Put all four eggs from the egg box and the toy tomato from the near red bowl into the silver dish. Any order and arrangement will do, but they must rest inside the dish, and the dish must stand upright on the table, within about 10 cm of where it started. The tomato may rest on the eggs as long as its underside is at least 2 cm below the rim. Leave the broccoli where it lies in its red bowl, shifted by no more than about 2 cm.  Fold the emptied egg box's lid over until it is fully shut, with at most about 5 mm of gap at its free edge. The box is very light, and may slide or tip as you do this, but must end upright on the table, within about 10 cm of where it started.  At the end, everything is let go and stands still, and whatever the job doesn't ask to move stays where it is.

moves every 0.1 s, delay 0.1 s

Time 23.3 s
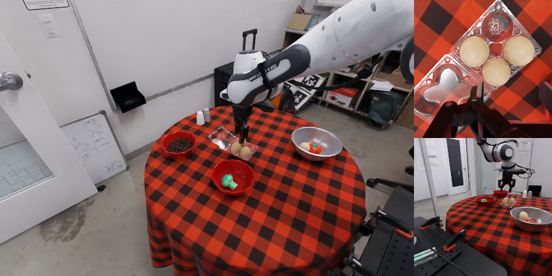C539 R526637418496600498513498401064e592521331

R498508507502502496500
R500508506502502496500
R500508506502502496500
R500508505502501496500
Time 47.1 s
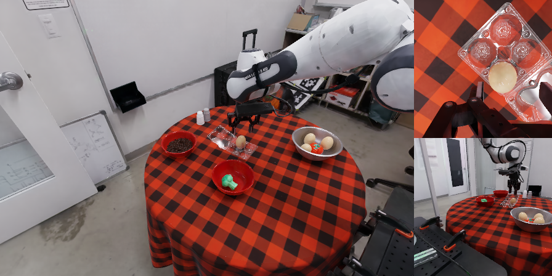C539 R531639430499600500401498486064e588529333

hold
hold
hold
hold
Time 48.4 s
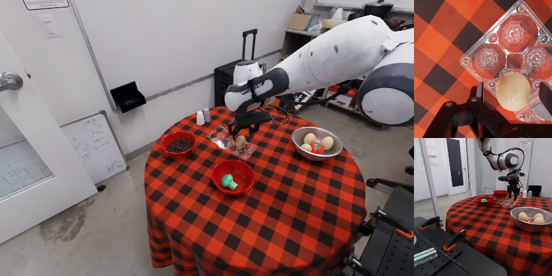C539 R533651430504600500401504486064e585535335

R492514505500500505500
R492507505500500505500
R492503504500500505500
R492501504500500505500
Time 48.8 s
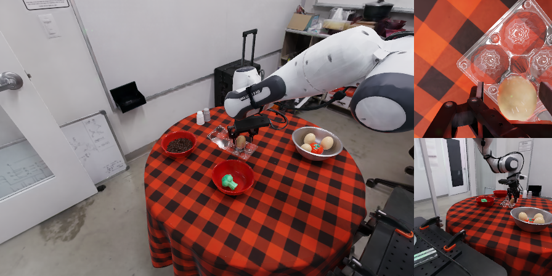C539 R533655430505600500401505486064e584539336

R492501503500500505460
R493502502500501505460
R495502502499501504460
R497502501499500503460
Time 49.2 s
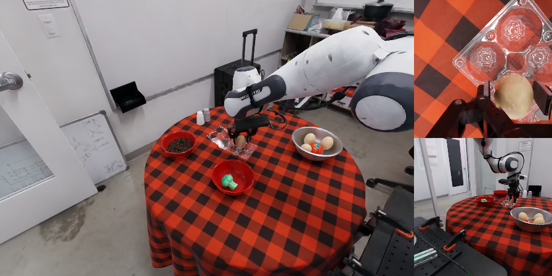C539 R532655431502600500401502487047e585539336

R499502500499500502460
R499502499500499501460
R499493499500499501460
R500484499
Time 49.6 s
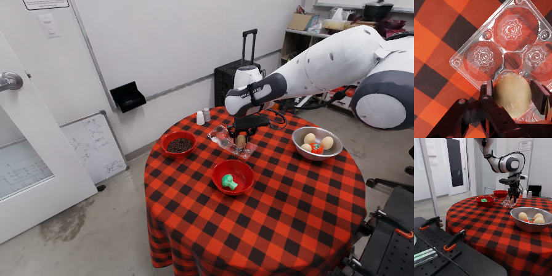C539 R531655431500600500401500487044e586539337

R501461498
R502439497
R522426492
R545421484
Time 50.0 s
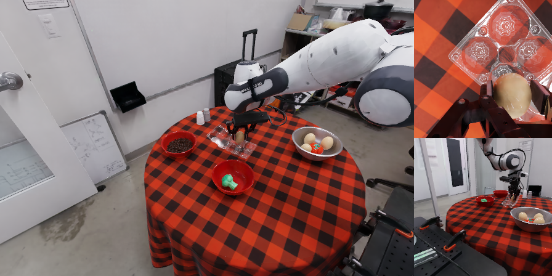C539 R530647433498600501401498487044e587535336

R574441475498499497490
R593463466498499496490
R604482459498499496490
R606492457498499496490
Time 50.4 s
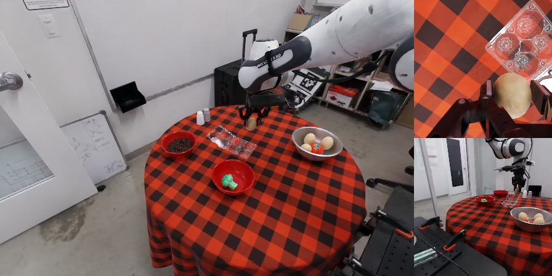C539 R545632433497600501401498487044e593520332

R605494456498499497490
R603492456
R601490457
R600489458
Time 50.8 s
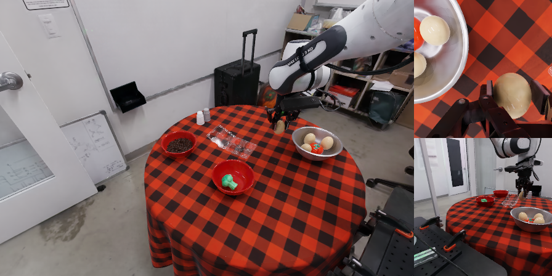C539 R574633426500600500401500488044e603507328

R593489459
R586489461
R567489465
R550490470
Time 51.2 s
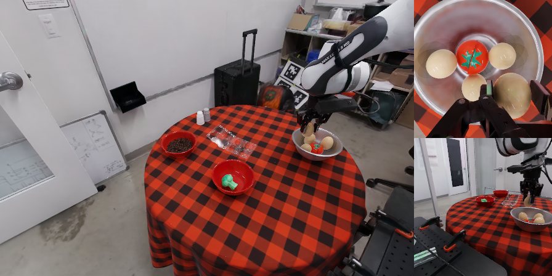C539 R601633420500600500401500488044e613499324

R528491477
R514492482
R507492486
R505493488
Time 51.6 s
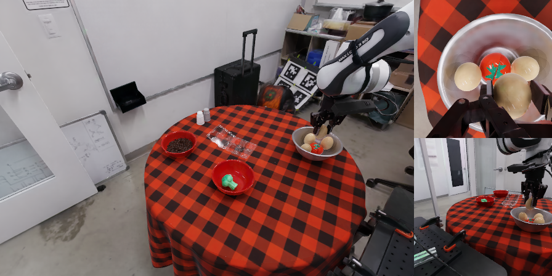C539 R610632416500600500401499488044e618496322

R505493489
R504493490
R503494492
R502496495
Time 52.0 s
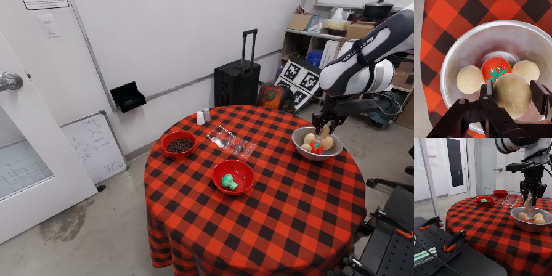C539 R611631414500600499401500486044e619495320

R501498498
hold
R500502502
R500502503
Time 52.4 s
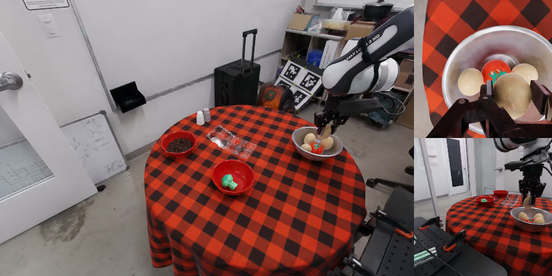C539 R611630412500600500401500486044e620493318

R500502503
R500502503
R500502503
R500502503
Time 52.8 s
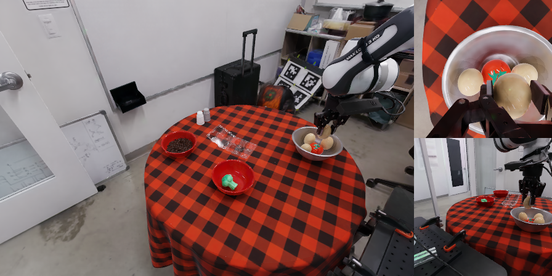C539 R611630412500600500401500487044e620493318

R500502503
R500502503
R501506496
R502510489
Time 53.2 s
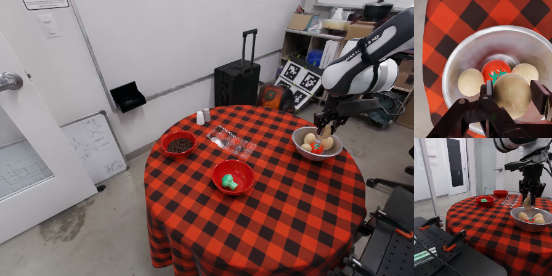C539 R611630412500600500401500487044e620494319

R503522480
R504534472
R502540476
R499541483
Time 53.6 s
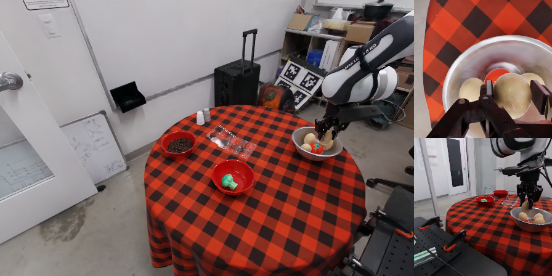C539 R613636409502600500401502487044e618495320

R497536491
R498530496500499503490
R499519499500499503520
R499510500500499504520
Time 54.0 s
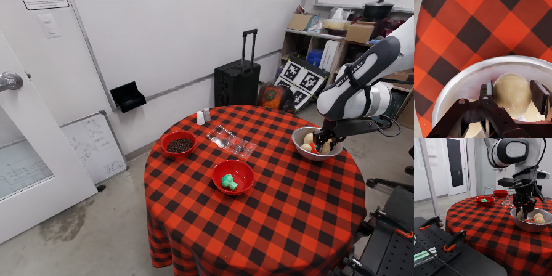C539 R612646405503600500401503487044e615498323

R498503501500499504520
R497500501500499504512
R497499501500499504500
R496499500500499504500
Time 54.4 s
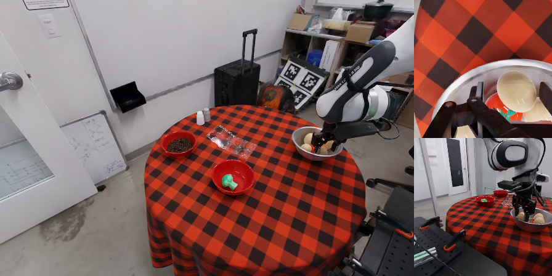C539 R613648405503600500401503488064e614499325

R497499500500499503500
hold
R499498499
R499498499
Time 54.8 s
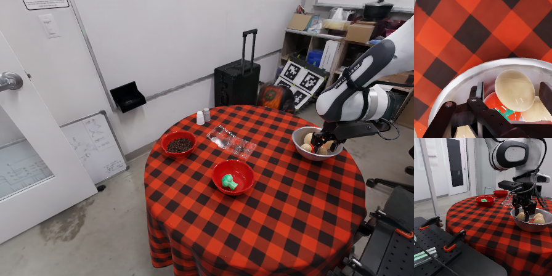C539 R612648406501600500401501487064e615499325

R499498499
R499498499
hold
hold
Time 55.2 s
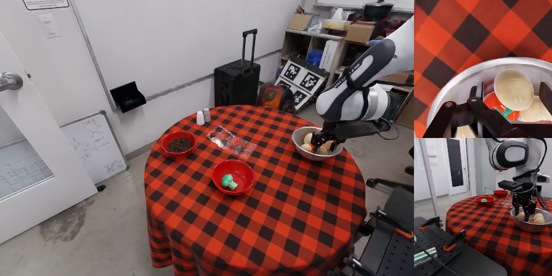C539 R612648406500600500401500487064e615499325

hold
R501500498
R501501498
R501501498
R501492498
R501483498
R491465500500498500500
R483449502500495500500
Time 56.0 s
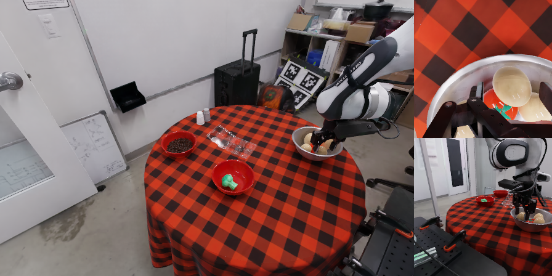C539 R611646406499600501401500486064e616498324

R457457507501489500495
R435470512501484500495
R420488517502480499494
R414502522502478498500
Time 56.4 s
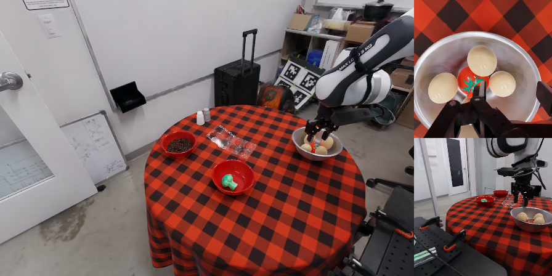C539 R599634408496600503403496475058e617494318

R414510526503476498495
R415515530503476497500
R416517532503476497495
R414517533503475497500
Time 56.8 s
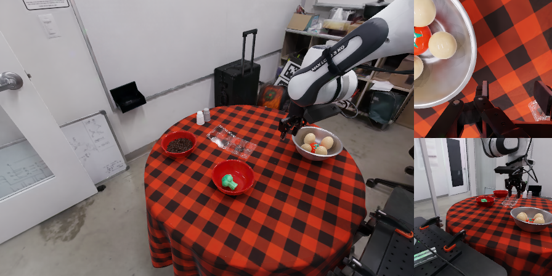C539 R572632413492599506411496454053e610498320

R413517534503475497494
R412518534503475497500
R416518533503476497495
R420519532503478497500
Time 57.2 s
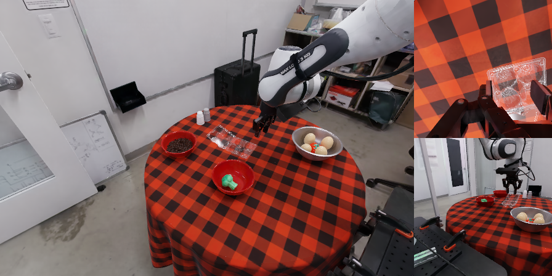C539 R546633420488599508425496434046e601507326

R437519527503482497500
R452518523502486497500
R472517517502491496500
R485515512501494496500
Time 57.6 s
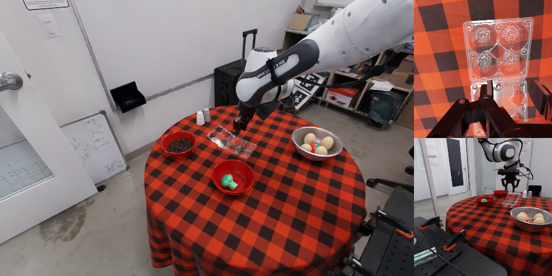C539 R527635426486599508436497423044e595517331

R494513508501496496500
R497512505500497496500
R499511503500498496500
R500511503500498496500
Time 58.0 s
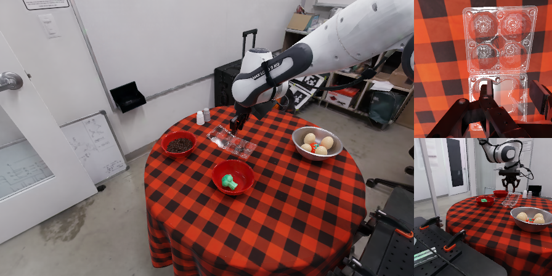C539 R525635427486599509438498421044e593520333

R500510503500499496500
R499508502
R499504502
hold
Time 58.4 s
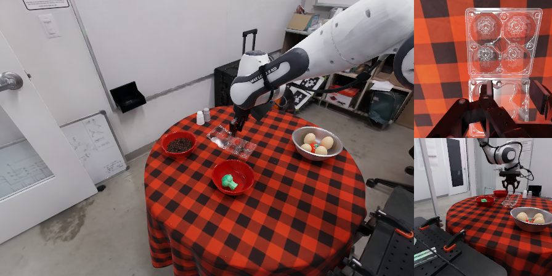C539 R525638428489599508440500420044e592523333

hold
R501498499
R501498499
R501499498
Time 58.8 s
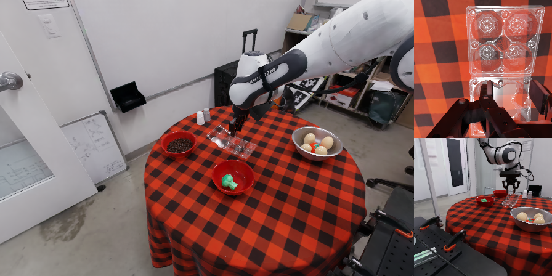C539 R524638429489599508440500420044e592524334

R501499497
R501499497
R501499498
R502499498
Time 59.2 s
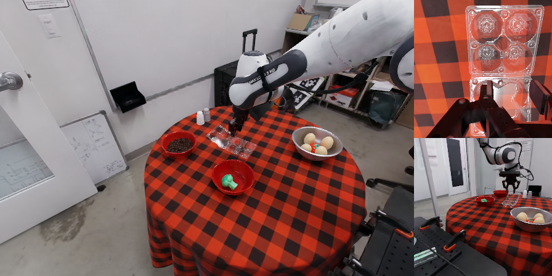C539 R524638429490599508439500421044e592524334

R502499498
R502500498
R501500498
R499506501501499502500
R496511504502499504500
R490524509505498507500
R484536514507498510500
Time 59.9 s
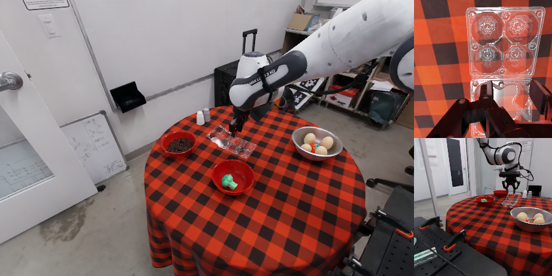C539 R525639429489599509439501421044e591524334

R483545514505497509500
R484549513503498508500
R486541513501498506500
R484532515501498506500
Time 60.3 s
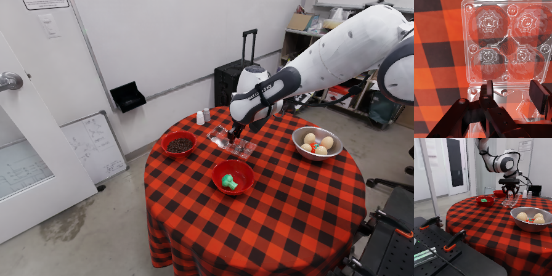C539 R523651430486598514440502420044e590529336

R483524515501498505500
R482521515501499505500
R483521514501499505500
R484522513500499505500
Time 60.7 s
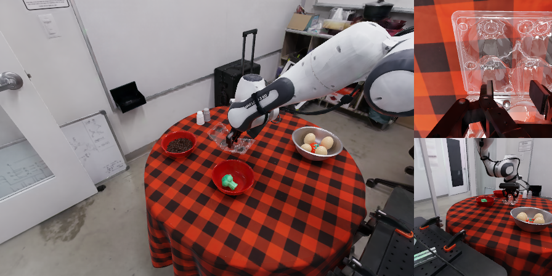C539 R521657432485598514440502420044e589535338

R486518511500499505500
R488513510500499505500
R490508509500499505500
R491508507500500505500
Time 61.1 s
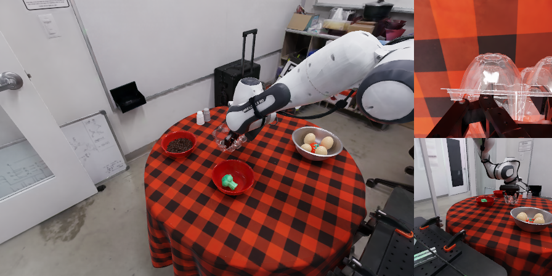C539 R520660433485598515440503420044e588539339

R494500505500500505500
R496492504500500505500
R500477501500499504500
R504462497500499503500
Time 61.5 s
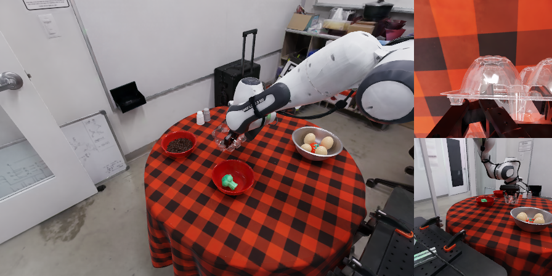C539 R519660434484598515440502420044e588539339

R509450491499498503500
R515445484499498502500
R526457476498498501500
R533472469497499501500
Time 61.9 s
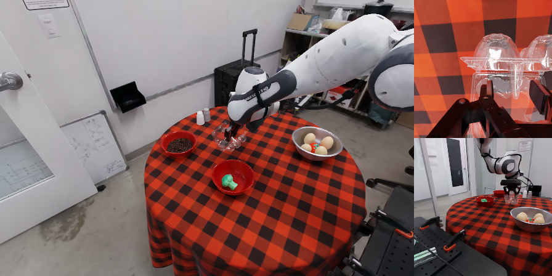C539 R520648435481597517440502420044e590531338

R539488465497499500500
R541497464
R538505466
R534509468
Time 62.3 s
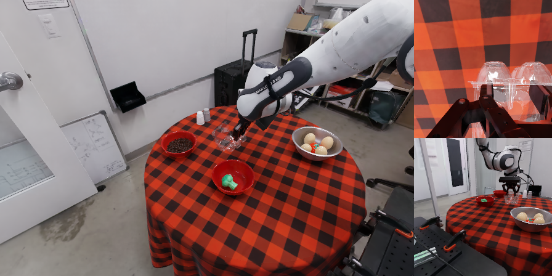C539 R529645428483597515440501420044e594521334

R529513472500498503500
R525514476500498503500
R521512480
R518509483
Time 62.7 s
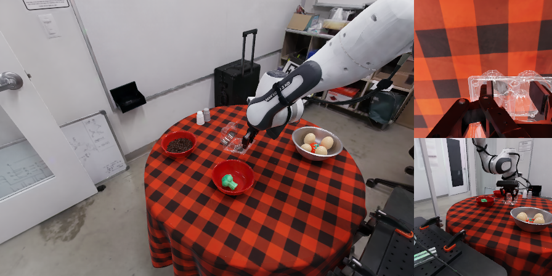C539 R537650421483598514440501420044e597518333

R512486487500499501500
R508465490499499500500
R505442493499499499500
R506428492497499498500
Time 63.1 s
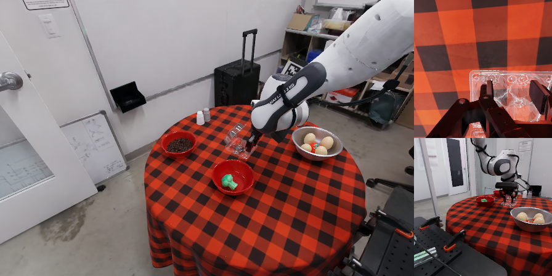C539 R540650419482598514440500420044e599515332

R499427498496499495500
R492432503496500494500
R476455516496501493500
R463478527496501493500
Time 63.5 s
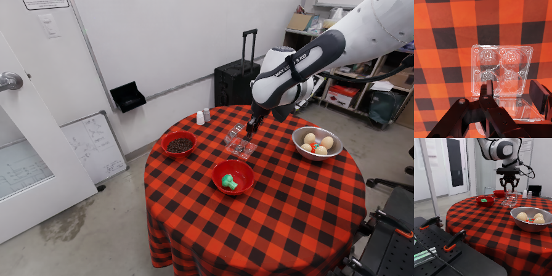C539 R538630419485598509441499419044e601508327

R463497530497501494500
R467509532499501494500
R479513526500501495500
R488510519501501496500
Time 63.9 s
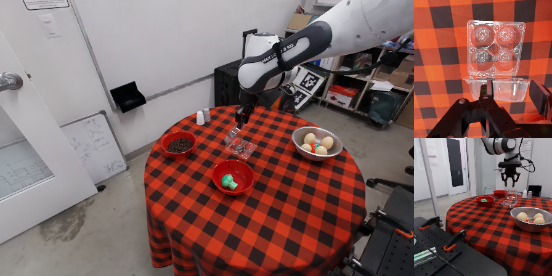C539 R529625424489599505441498419044e598512329

R494505513501501497500
R497501509
R498499507
R499499506
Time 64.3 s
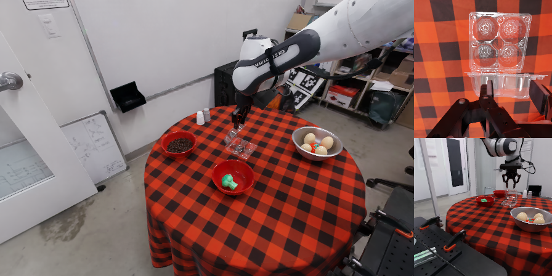C539 R527627427490599505441499419044e595517331

R499500504
R499501503
R500502501
hold
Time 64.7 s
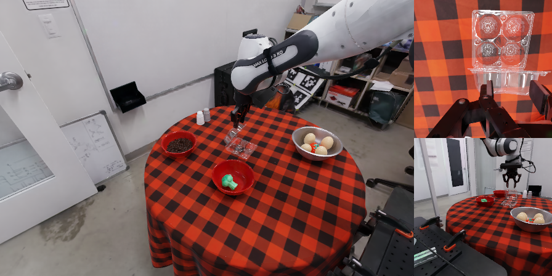C539 R526627428492599506441500420044e594518332

hold
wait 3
R494500504
R488502509
R483507513500501500500
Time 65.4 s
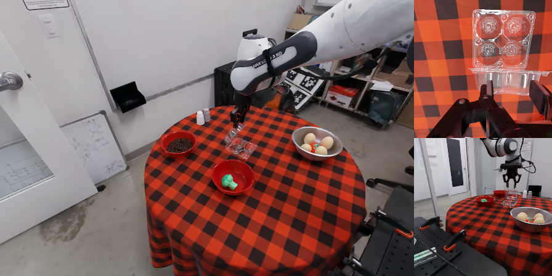C539 R526627429492599506441500420044e594519332

R480513515
R492517507
R504519498
R515518489
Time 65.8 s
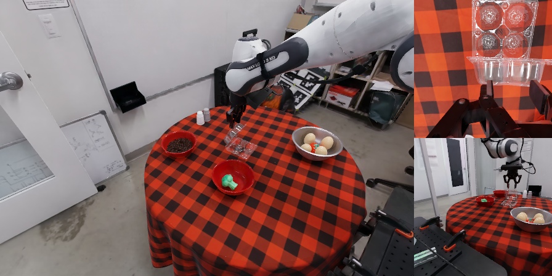C539 R523630431493600506440501420044e592523334

R521514485
R525515481
R527514478
R527515476
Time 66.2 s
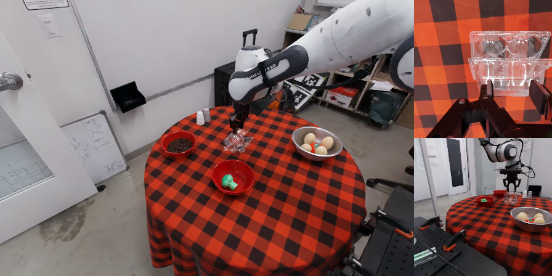C539 R527636429494600506439501421044e592523334

R526517476
R523519478
R521525479
R517528482500498503500
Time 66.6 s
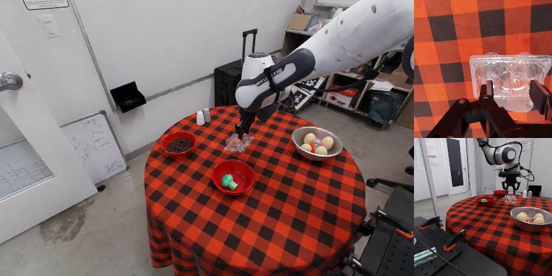C539 R533640425494600507438502421044e594520333

R512526485500498503500
R506515490500498503500
R502508492499498504500
R503508492499499503500
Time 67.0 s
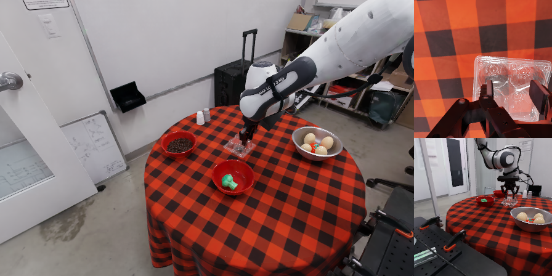C539 R536646423495600507438502421044e594520332

R503508492499499503500
R503508492499499503500
R503508492499499503500
R503508492499499503500
R503508492499499503500
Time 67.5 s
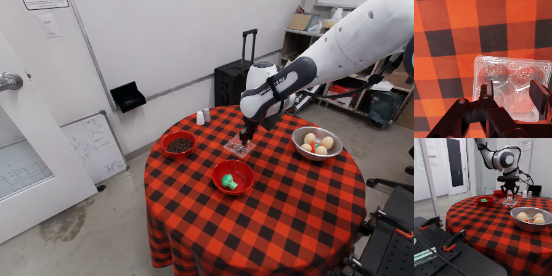C539 R536646423494600508438502421044e594519332

R503508492498499503500
R503508492498499502500
R503508492498499502500
R503508492
